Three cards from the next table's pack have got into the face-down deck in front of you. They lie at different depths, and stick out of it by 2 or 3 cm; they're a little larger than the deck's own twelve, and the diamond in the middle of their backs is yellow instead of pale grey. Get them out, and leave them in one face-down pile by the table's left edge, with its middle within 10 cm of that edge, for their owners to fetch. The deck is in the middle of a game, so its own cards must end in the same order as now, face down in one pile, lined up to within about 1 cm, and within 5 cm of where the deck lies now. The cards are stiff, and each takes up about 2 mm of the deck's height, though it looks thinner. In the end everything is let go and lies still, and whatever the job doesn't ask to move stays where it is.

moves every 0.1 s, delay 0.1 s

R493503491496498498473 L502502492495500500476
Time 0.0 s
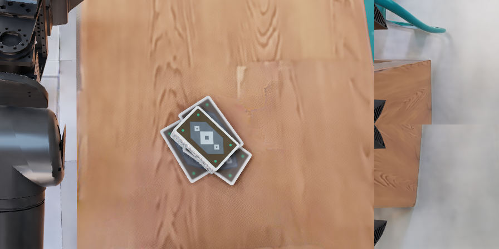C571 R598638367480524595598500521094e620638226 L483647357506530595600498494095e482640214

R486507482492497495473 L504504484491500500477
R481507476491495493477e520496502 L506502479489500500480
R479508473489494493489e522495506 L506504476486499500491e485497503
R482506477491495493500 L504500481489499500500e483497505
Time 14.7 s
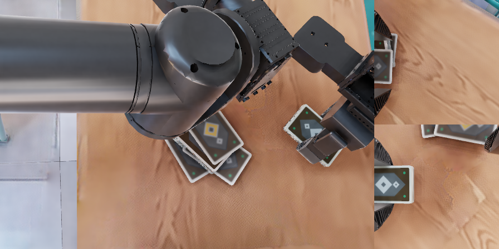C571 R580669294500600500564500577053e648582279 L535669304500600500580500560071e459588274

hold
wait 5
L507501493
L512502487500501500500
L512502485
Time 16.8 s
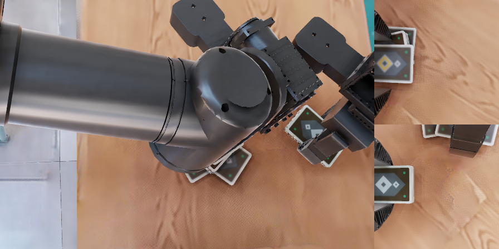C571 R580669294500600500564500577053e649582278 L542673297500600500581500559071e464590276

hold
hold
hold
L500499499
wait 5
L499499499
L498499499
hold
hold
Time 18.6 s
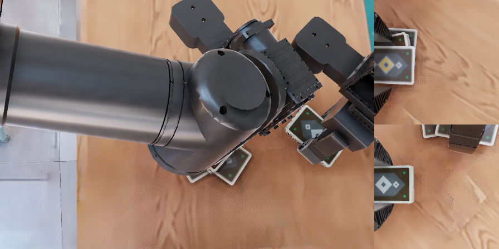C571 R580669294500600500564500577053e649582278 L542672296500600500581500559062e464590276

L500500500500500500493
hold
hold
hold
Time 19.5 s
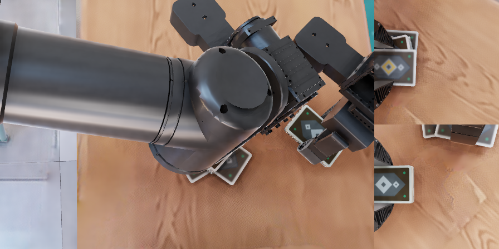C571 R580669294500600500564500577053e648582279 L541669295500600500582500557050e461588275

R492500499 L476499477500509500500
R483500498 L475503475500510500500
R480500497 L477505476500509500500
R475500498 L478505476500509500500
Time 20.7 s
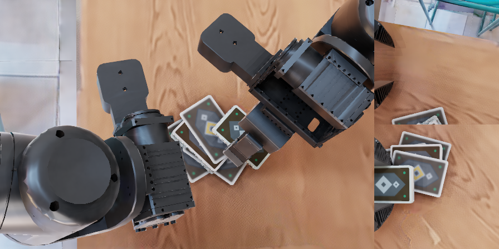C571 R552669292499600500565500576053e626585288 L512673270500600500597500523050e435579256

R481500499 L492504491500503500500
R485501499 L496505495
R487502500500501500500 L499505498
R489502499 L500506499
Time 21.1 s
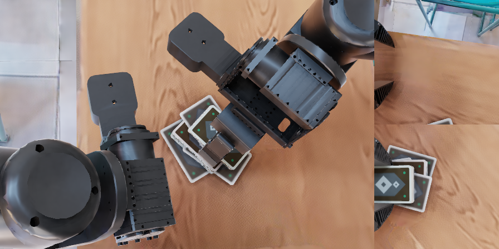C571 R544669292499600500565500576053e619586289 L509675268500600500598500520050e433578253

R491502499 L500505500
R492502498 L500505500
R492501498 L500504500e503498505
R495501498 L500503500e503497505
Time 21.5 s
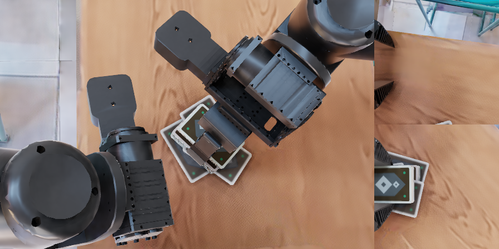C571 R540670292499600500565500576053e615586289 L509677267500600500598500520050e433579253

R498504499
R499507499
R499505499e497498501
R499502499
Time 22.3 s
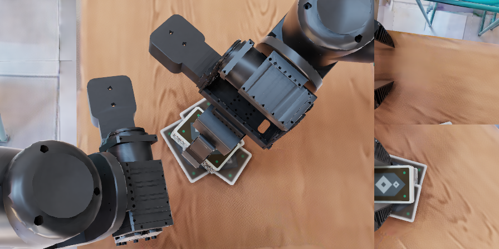C571 R540672292499600500565501576053e614586290 L509677268500600500598500520050e433578254

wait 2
R500496500
R500493500
R512492501 L500489500500500500521
R523493503 L500477500500500500521
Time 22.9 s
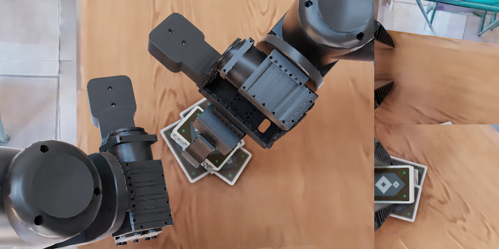C571 R541670291499600500565501576053e617585289 L509676267499600499598501520054e434577255

R532495505 L507479510501498500516
R535497504 L513488519501495500507
R530499504 L511493519501495500500
R527499503 L512496523500494500500
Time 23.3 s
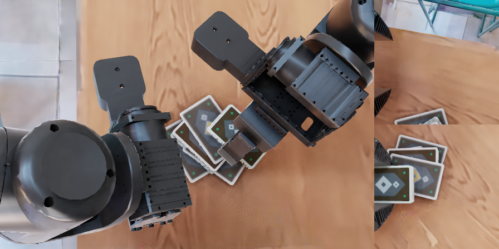C571 R554669293499600500565500576053e628583288 L513670272500600500597500525071e436576258

R528499503 L516499528500492500500
R531499504 L518499533501491500500
R531499503 L519500531500491500500
R531499503 L519500533501491500500
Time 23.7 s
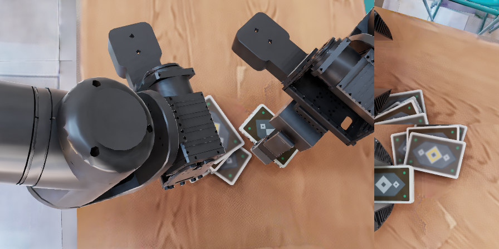C571 R566668294499600500565500576053e638582284 L520670284499600499593501537071e443577265

R531499502 L518499532501491500500
R525500502 L517499530500491500500
R519500501 L516500528500492500500
R514500500 L513500524500494500500e514515507
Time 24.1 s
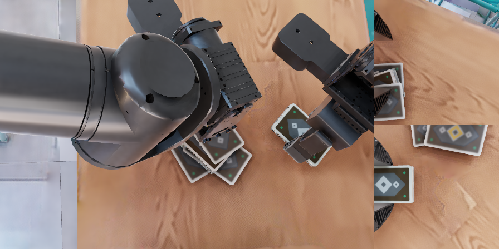C571 R576668294499600500565500576053e645581281 L527670295500600500588501548071e451579271

R512500501 L511500518500495500500e511516503
R508500500 L508500511500496499500
R504500500 L506499509500497500500
L505500509
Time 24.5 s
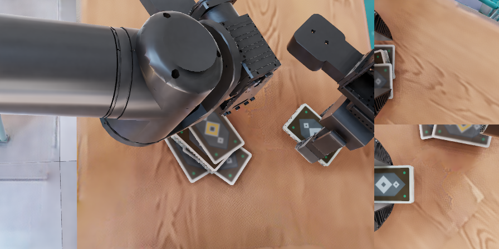C571 R579668294499600500565500576053e648581279 L531670302499600500584501554071e456583273

L506500508500498500500
L504500507
L504499506500498500500e504508500
L504499506500498500500e504509499
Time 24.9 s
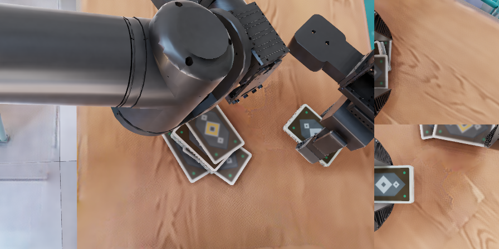C571 R580668294499600500565500576053e649581279 L533670305499600500583501556071e458584274

L505500505500498499500
L504500505
L502500503
hold
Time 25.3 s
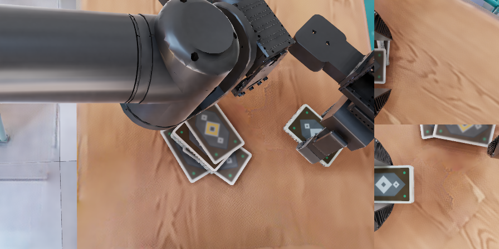C571 R580668294499600500565500576053e649581279 L534670306500600500582500557071e459586275

hold
hold
L501503500
L501506500
L501506500
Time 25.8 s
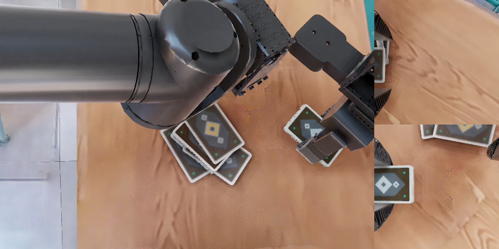C571 R580668294499600500565500576053e649581279 L535671307500600500582500558071e460586275

L501506499
L501507500
L500507500
L499504500
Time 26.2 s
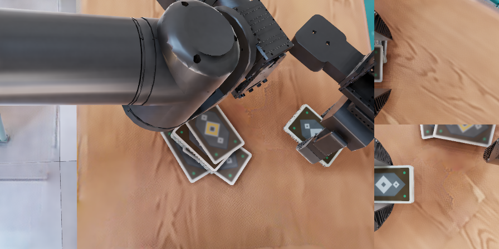C571 R580668294499600500565500576053e649581279 L535673307500600500582500558071e460587275

hold
hold
hold
L500501499500499500479
L500500499500499500479
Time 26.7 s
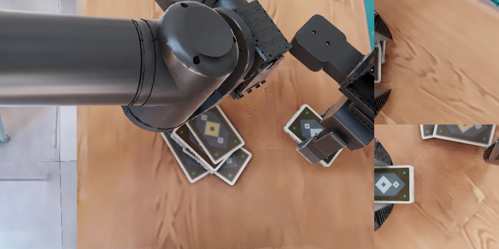C571 R580668294499600500565500576053e649581279 L535673307500600500582500558069e460588275

L501500499500500500483
L501500500500500500493
L500500500500500500494
L500500500500500500494
L500500500500500500494
L500494500500500500504
L500489500
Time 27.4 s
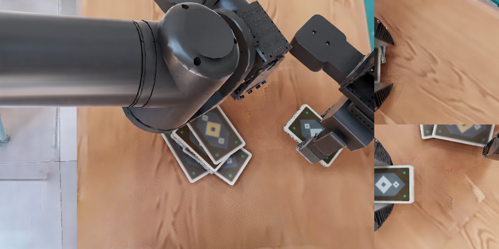C571 R580668294499600500565500576053e648581279 L535673306500600500582500558056e459587274

R488501499 L490489490500504500500
R477501498 L480492480500509500500
R471501496 L474498474500511501500
R472501497 L475502474500511500500
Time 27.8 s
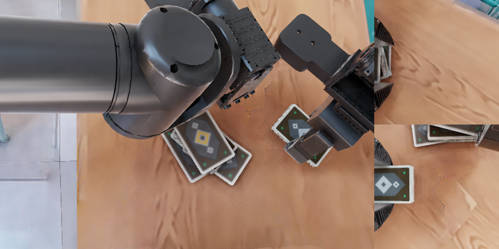C571 R574668294499600500565501576053e644581281 L530670302500600500586500551056e454585272

R472501497 L475504473499511500500
R480500498 L482502481499507500500
R480500499 L483502482500507500500
R475501499 L479503478501510500500
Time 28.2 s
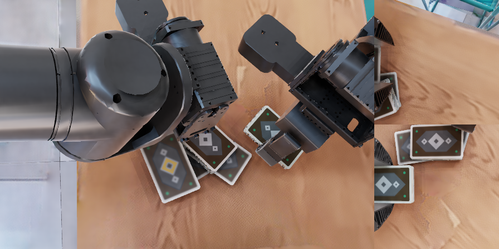C571 R564669293499600500565501576053e636583285 L520671293500600500592500539056e444582265

R471501497 L475504473500511500500
R481500498 L483502480499507500500
R479500498 L485504484499506500500
R475501499 L486505486500507500500
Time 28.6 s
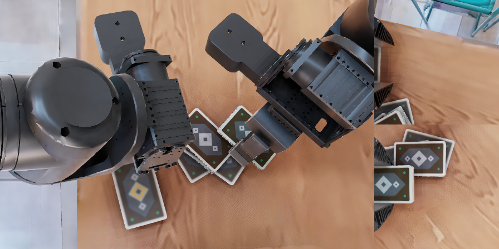C571 R553669292499600500565501576053e627584288 L511673284500600500597500525056e436580257

R474501498 L486506486500505500500
R482501499 L491504489500504500500
R485501499 L495504494
R487502499 L499504499
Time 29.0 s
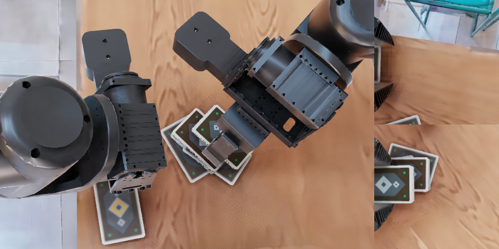C571 R545669292499600500565501576053e620585289 L507675280499600500598501519056e433580253

R489502499 L500505500
R491502499 L500505500
R492502498 L500504500
R493502498 L499504501e501496503
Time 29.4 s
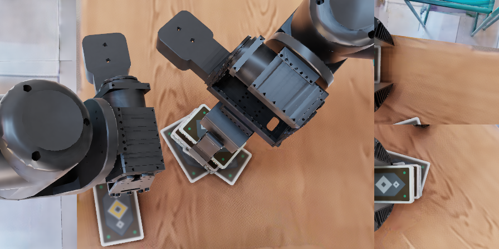C571 R541670292499600500565500576053e616585290 L507677280499600500598501519056e433580254

R496501499 L499503500e501496503
R498504499
R499506499
R499505499
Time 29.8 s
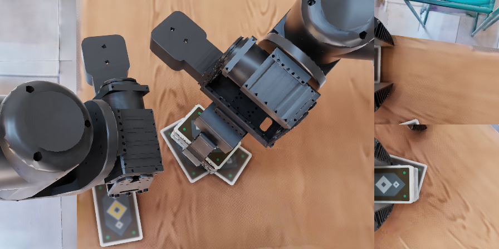C571 R540671292499600500565501576053e614585290 L507677279499600500598501519056e434579254

R499502499
hold
hold
R500501499500500499514 L500500501500500500514
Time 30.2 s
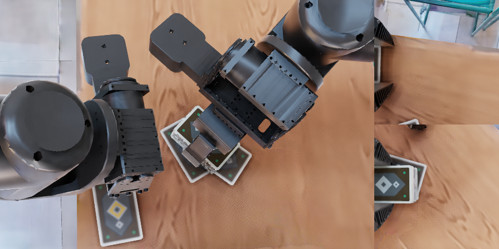C571 R540671292499600500565501576053e614586290 L507677280499600500598501519056e434579254

R500501499500500499513 L500500501500500500514
R500500500500500500510 L500500500500500500511
L500500500500500500505
hold
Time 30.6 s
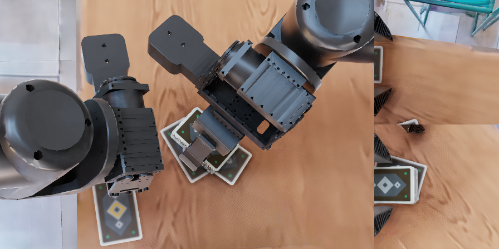C571 R540672291500600500565500576064e614586290 L507677280499600500598501519069e434579254

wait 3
R500497501 L500494500
R500494501 L500489500
R494494505 L492487499
R489496508 L485489499
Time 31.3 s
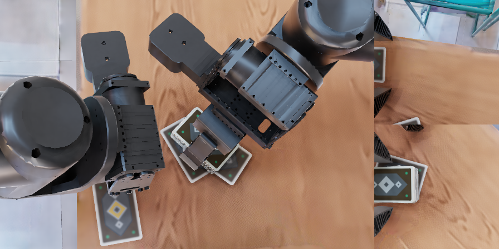C571 R540671292500600500565500576064e613585290 L506675280499600500598501519069e433578253

R488498508 L483492499
R490498506 L486494499
R492498505 L489495498
R493498504 L492495498
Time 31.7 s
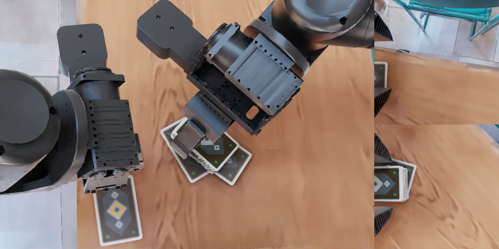C571 R536670295500600500565500576064e609584290 L500672280499600500598501520069e429576248

R495499503 L494496498
R495499503 L494497499
R494499503 L493497499
R494498503 L493497499
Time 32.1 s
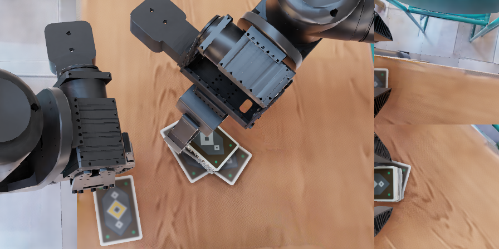C571 R534670297500600500565500576064e607584290 L497670279499600500598501519069e427574245

R496498502e496505498 L495498499
R498499501e499505498 L498499499
R498501498
R499500498
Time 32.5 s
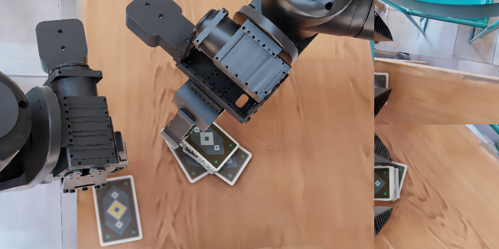C571 R533669298500600500566500576064e606585290 L496670279499600500598501520069e426574244

R499500498
R499500498
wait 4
R500504500
R500508500
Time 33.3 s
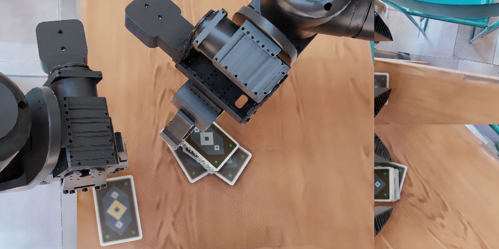C571 R533670298499600500565500576064e606585290 L496670279499600500598501519069e426574244

R500509500
R501508500
R501508500
R501508500
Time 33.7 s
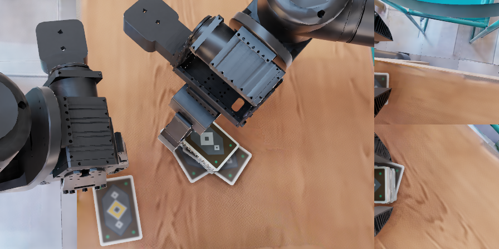C571 R533673298499600500565500576064e605587290 L496670279499600500598501519069e426574244

R501507499
R502504500
R501502500
hold
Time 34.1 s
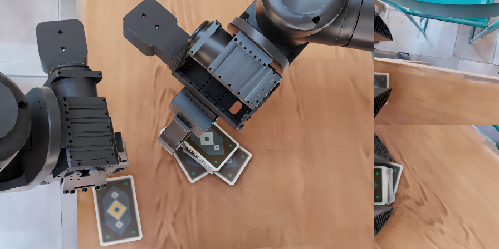C571 R533674297499600500565500576064e605588289 L496670279499600500598501519069e426574244

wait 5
R501501501
R502501502
R502501501
hold
hold
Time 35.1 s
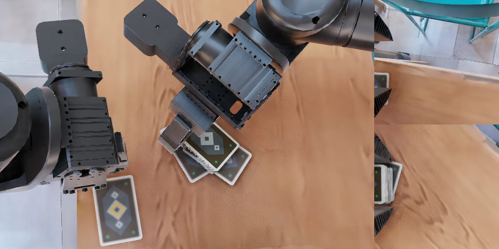C571 R533675298499600500565500576064e605588289 L496670279499600500598501519069e426574244

hold
R501500501500500500482
R501500500500500500482
R500500500500500500486
R500500500500500500494
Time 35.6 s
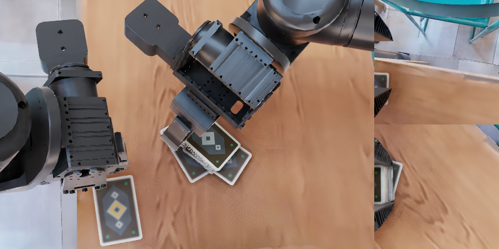C571 R533675298499600500565500576053e605588289 L496670279499600500598501519069e426574244

R500500500500500500494
R500500500500500500494
R500497500500500500504
R500493500
R506491514 L511500502500496500500
R511491528 L522501503500491500500
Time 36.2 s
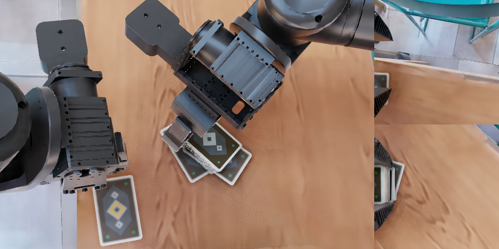C571 R534673298499600499564501577053e605587290 L497670280499600500597501523069e427575245

R514493537 L527501503500490500500
R513496536 L527502502500490500500
R514497536 L528502503500490500500
R508496524 L520501501500494500500
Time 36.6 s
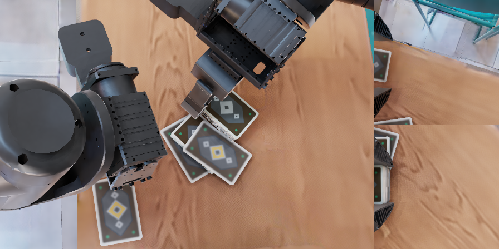C571 R542673312500600499565501576053e606584291 L508671281499600500593501538069e433578253

R506496520 L523501502500493500500
R507497523 L531501504500488500500
R507496522 L529501503500491499500
R501496510 L528501502500491499500
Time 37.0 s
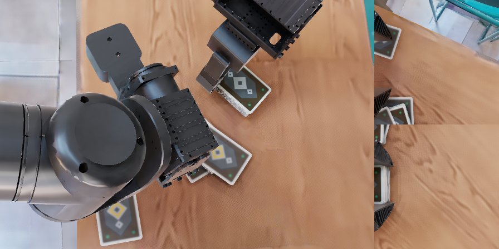C571 R546672321500600500565500576053e605581291 L518671281500600500587500549069e442583262

R497497502e497490502 L532502505500487500500e532512527
R497498500e497488502 L528502504499490500500e529509523
R499498502 L528501505500490500500
L532502506500487500500
